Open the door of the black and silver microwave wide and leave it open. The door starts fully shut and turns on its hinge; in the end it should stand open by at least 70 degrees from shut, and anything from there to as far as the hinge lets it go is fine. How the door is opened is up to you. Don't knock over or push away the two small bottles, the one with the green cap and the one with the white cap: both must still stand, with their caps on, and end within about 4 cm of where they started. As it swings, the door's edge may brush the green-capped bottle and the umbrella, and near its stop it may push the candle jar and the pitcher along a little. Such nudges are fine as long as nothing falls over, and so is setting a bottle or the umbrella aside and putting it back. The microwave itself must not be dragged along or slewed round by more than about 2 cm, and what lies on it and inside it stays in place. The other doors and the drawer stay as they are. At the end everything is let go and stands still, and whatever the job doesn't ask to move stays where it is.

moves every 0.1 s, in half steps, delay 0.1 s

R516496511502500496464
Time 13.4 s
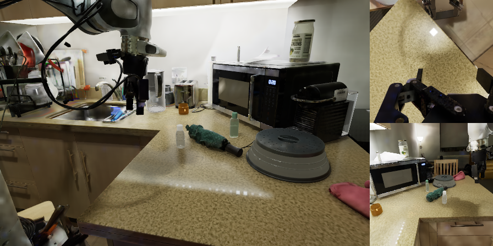C519 R458542407490598486445506583089e390445328

R531492523506500491464
R569486552513500483468
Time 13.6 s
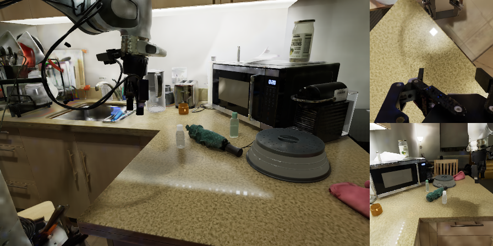C519 R458542408490599487445506584081e390445328

R600478572517500473477
R630476590522500468487
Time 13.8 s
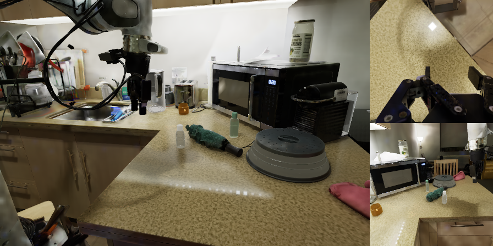C519 R462541411495599491445505583062e390445329

R648476600523500465500
R654482607524502462500
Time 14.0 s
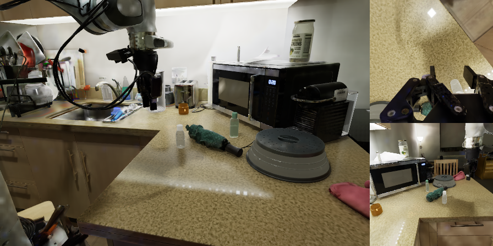C519 R471539418504600497445504583053e393445331

R658486610524502462500
R658490612524502462500
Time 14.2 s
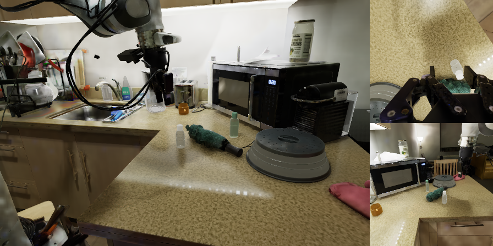C519 R482537426514599505445504583053e397445335

R656494613526502463500
R657498615526502463500
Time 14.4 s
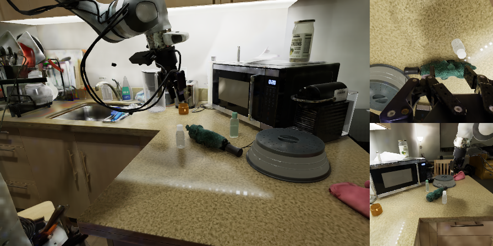C519 R494536434524596512445504583053e402445339

R657502615526502463500
R657506615526502463500
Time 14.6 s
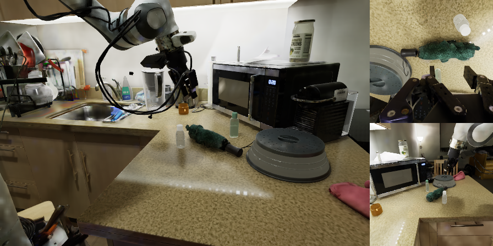C519 R505536442534592519445503584053e407446343

R658510617526502463500
R659514619528502462500
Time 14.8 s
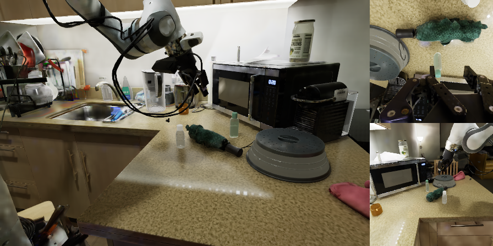C519 R515536450543587525445503584053e414448348

R662518619529502463500
R655524619528502464500
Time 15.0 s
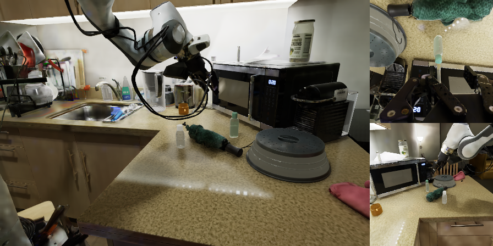C519 R527536457552580531446503584053e422452354

R647526619528500464500
R627524608523500469500
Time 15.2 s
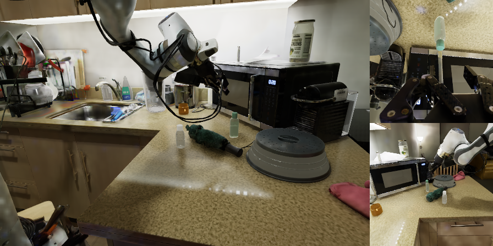C519 R538538464559573536446502584053e429457360

R609520598521500473500
R583512578515500479500
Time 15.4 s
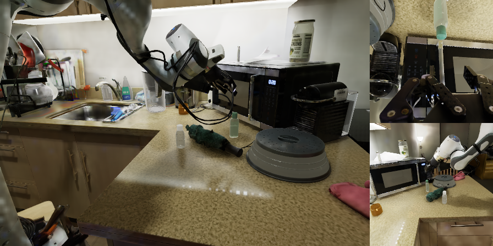C519 R546541471563566540446500584053e434463367

R564504562510498482500
R539496542506498487500
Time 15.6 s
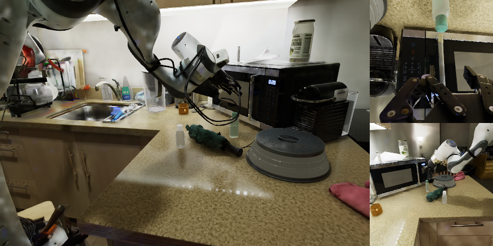C519 R552543476566562542446500584053e438468372

R526492527505500492500
R514490515504500495500
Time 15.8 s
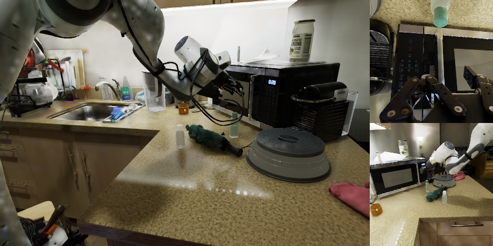C519 R555543478568560543446500584053e439471375

R509492511
R506494506
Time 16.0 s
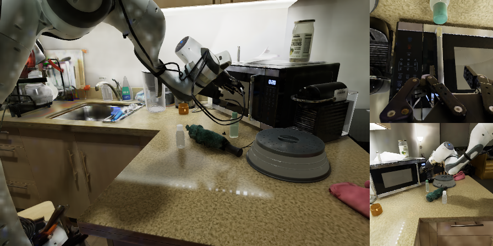C519 R555542479568559544446500584053e440472375

R506496506
R505500504
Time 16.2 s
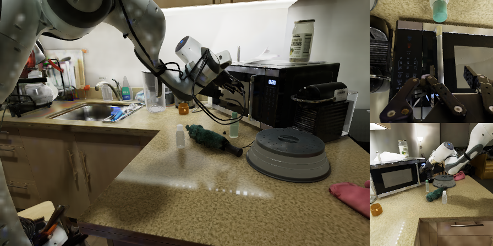C519 R556542479568558544446500584053e440472375

R502500503
hold
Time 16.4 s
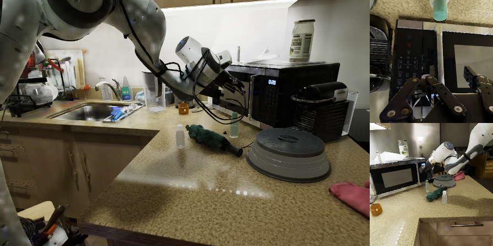C519 R556542480569558544446500584053e440472376

hold
hold
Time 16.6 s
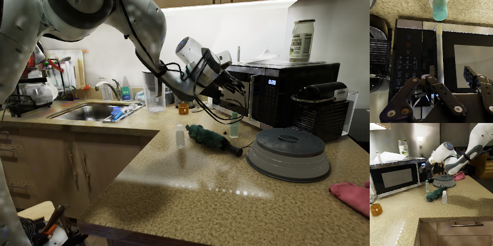C519 R556542480569558544446500584053e440473376

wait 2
R526502512
R552502524
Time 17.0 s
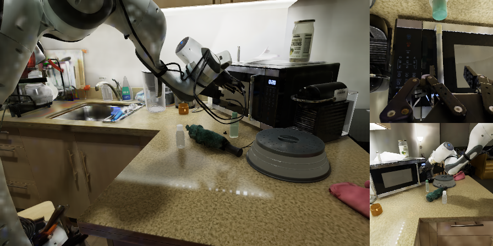C519 R556542480569558544446500584053e440473376

R576504536
R591508541
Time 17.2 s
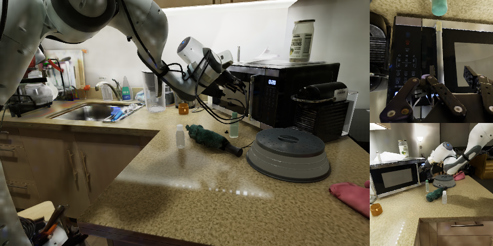C519 R559541482569557544446499584053e442475376

R586510541
R578508539
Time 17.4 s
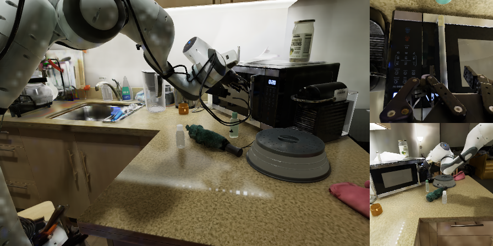C519 R564542484569557544446500584053e446480377

R559506532
R546504526
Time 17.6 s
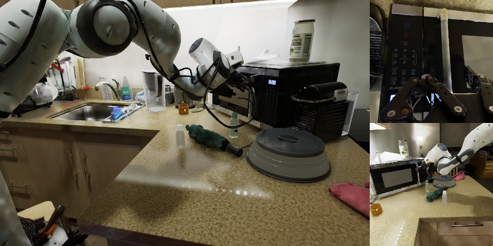C519 R569542487569557544447500584053e450485378

R531502516
R520500509
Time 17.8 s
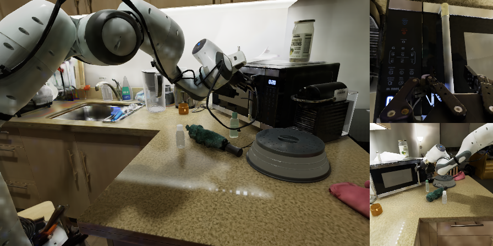C519 R572543489570557544446500584053e452489379

R511500503
R508502498
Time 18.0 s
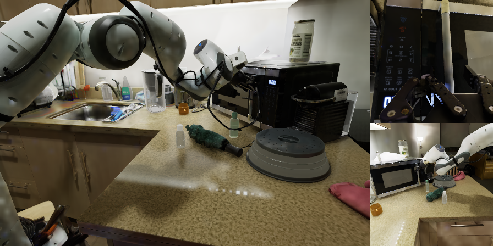C519 R573542490570556545447499585053e453491379

R505502497
R502502496
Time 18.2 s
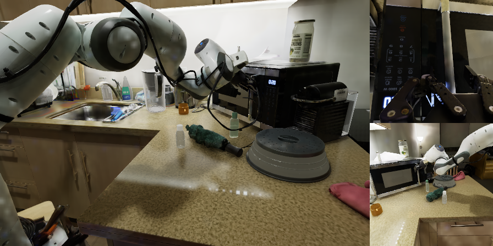C519 R574542490569557544447499585053e454491379

hold
hold
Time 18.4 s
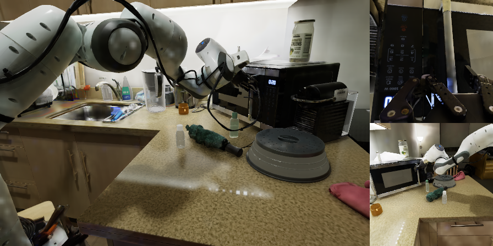C519 R574542489569557544446499584053e454491379

hold
hold
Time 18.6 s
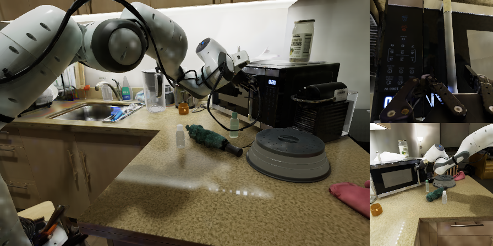C519 R574542489569558544446500584053e454492379

hold
R500500500500500500460
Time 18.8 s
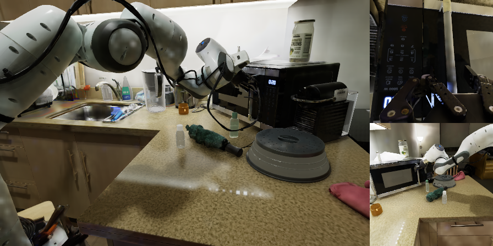C519 R574543489569558544446500584053e454492379

R500500500500500500460
R500500500500500500460
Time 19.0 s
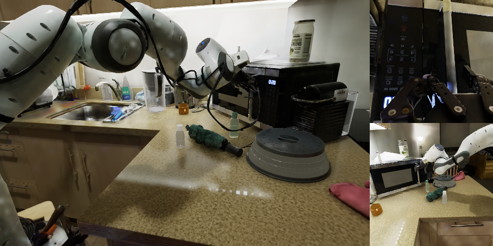C519 R574543489569558544446500584045e454492379

R500500500500500500460
R500500500500500500469
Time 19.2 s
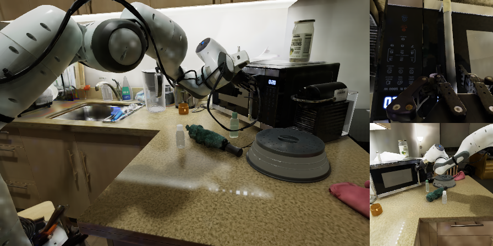C519 R574543489569558544446500584027e454492379

R500500500500500500478
R503502498499500498484
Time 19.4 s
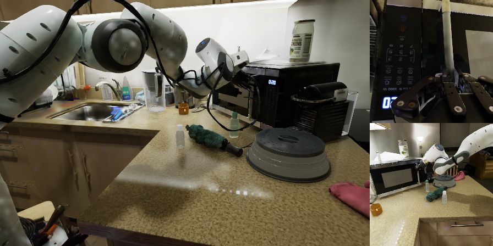C519 R574543490568558545446500584016e454492379

R503502498499500498484
R489500493499502498484
R475500490
R446502481499506498490
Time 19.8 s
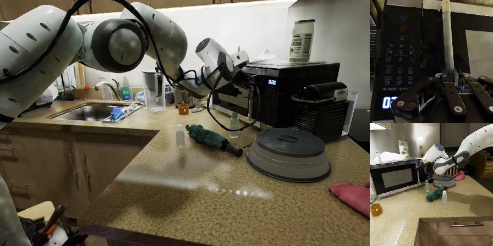C519 R574543490569558544446500584016e454491379

R419502475500510500490
R388502470499512503490
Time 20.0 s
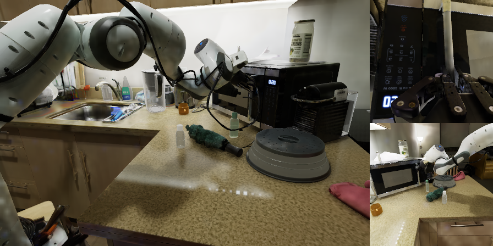C519 R573542489570557544447501585016e452490380

R365502467500514504490
R363502471501510506490
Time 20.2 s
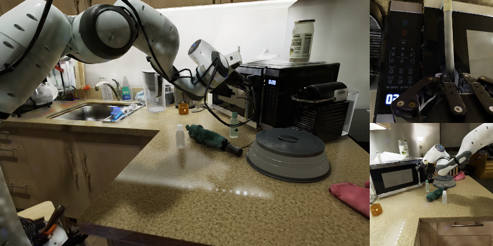C519 R568542488572556540450502586016e447485381

R366502476503508505490
R382502483504504507490
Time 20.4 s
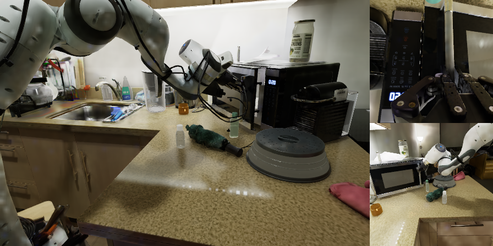C519 R561542486574556537453503588016e440479383

R395500489506504506490
R406500492506502506490
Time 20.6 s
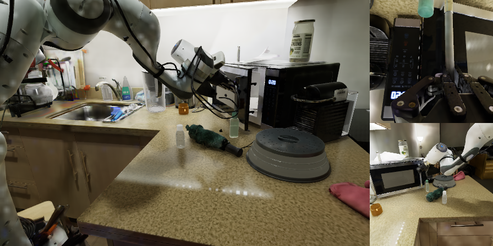C519 R555542485574557535455503589016e435476383

R411500493505502504490
R412500495505502504490
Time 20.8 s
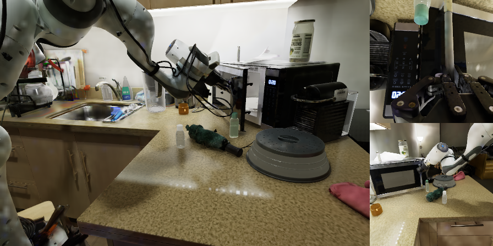C519 R550542485575557535456503590016e431473383

R412500498505502504490
R400500500503504505490
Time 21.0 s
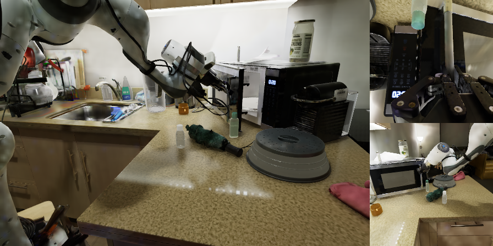C519 R546542485575556534457503590016e428471383

R385500504503506505490
R362500512503510505490
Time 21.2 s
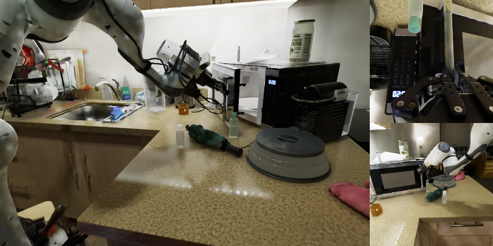C519 R542542485576557533459503591016e425470383

R341500520505510504490
R323500533505510504490
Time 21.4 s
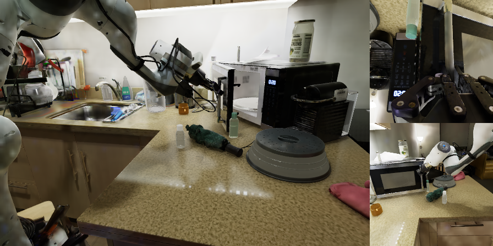C519 R535542485577557529462503593016e420467383

R316500544507510503490
R317500558507510503490
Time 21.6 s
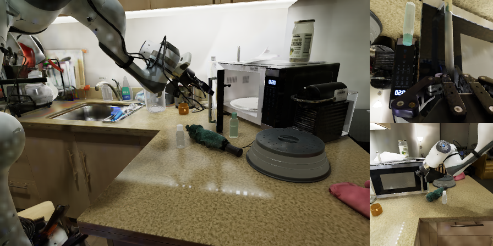C519 R524542487578557525467503594016e414465382

R324498568507510503490
R336498577507510503490
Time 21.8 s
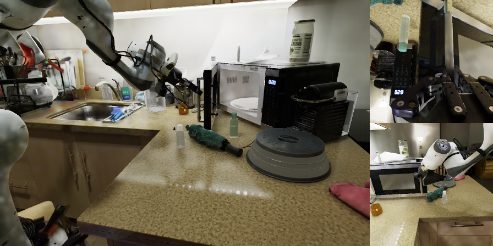C519 R511542490579557522471503596016e409463382

R346498585507510503490
R362498589507514500490
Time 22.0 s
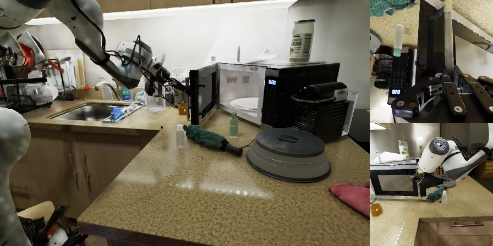C519 R499543496579558521473503596016e405463383

R376498592506516499490
R386498598506518499490
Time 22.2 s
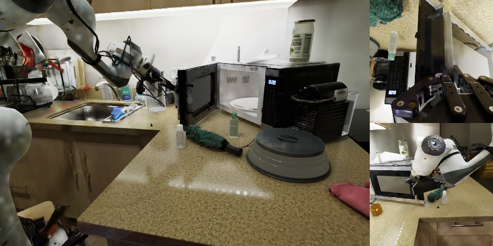C519 R488543503579558519475502597016e401465385

R390498604504518500490
R403498606503518498490
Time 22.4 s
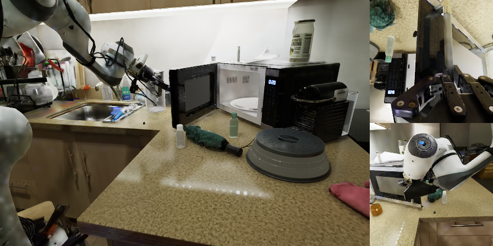C519 R480543509580558516479502598016e399469389

R412498605503516498490
R426498597503512498490
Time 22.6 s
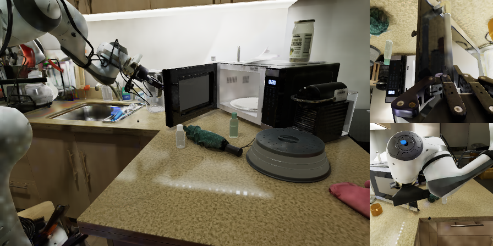C519 R473543516580558512484501599016e397474394

R438498590503508498490
R453498573502506499490
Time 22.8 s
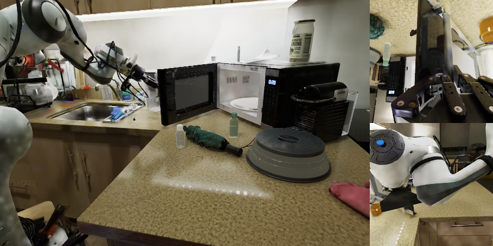C519 R468543522581558509488501599015e396481399

R464498560
R476498545
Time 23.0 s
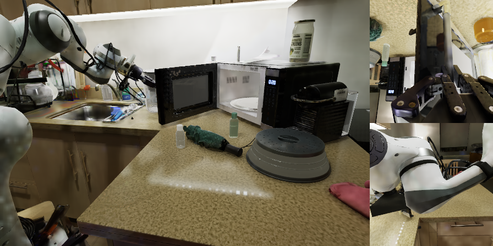C519 R465543526582557508490501599015e395487403

R484498531
R490498522
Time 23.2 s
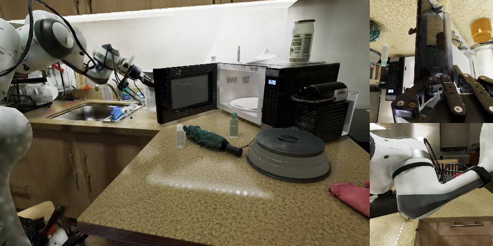C519 R464543528582557507491501600015e395491405

R493498519
R495498515
